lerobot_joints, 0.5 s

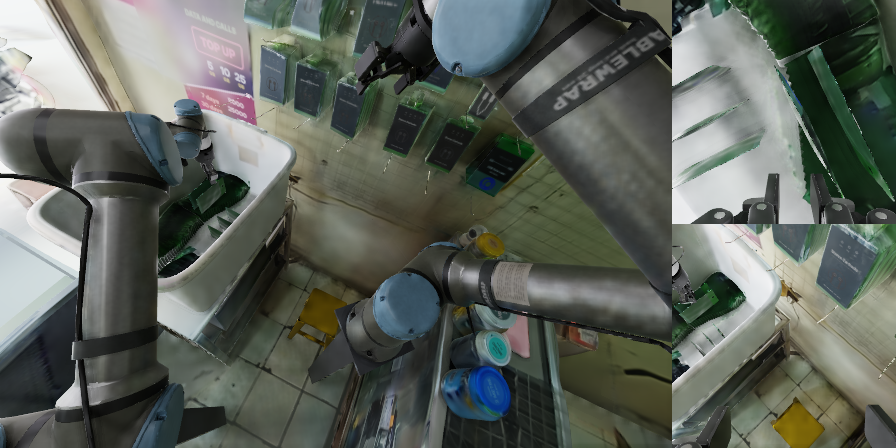R joints -72 -54 -110 -79 84 15, 370 -353 435, 48 3 -88, 2 -100 -2, 88. L joints -100 -156 -58 -57 88 243, 775 26 -136, 0 0 -100, 96 29 0, 24. Camera -59 -40 663, 49 -36 -80, -37 -91 19
{"right_j1.pos": -71.7, "right_j2.pos": -53.9, "right_j3.pos": -110.1, "right_j4.pos": -79.4, "right_j5.pos": 84.1, "right_j6.pos": 15.4, "right_grip.pos": 100, "left_j1.pos": -100.1, "left_j2.pos": -155.8, "left_j3.pos": -57.9, "left_j4.pos": -56.6, "left_j5.pos": 88.2, "left_j6.pos": 243.2, "left_grip.pos": 27}

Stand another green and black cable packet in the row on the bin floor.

{"right_j1.pos": -71.7, "right_j2.pos": -53.9, "right_j3.pos": -110.1, "right_j4.pos": -79.4, "right_j5.pos": 84.1, "right_j6.pos": 15.4, "right_grip.pos": 100, "left_j1.pos": -98.5, "left_j2.pos": -158.1, "left_j3.pos": -53.6, "left_j4.pos": -58.4, "left_j5.pos": 88.3, "left_j6.pos": 235.6, "left_grip.pos": 27}
